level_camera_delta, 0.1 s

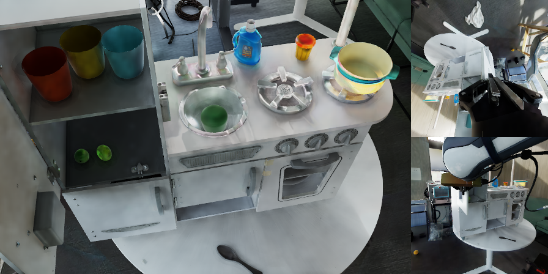R -332 716 222, 13 75 65, -98 -1 22, 1. Camera 1200, 0 81 59, 100 1 0

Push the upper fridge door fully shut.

R543508512503495497499
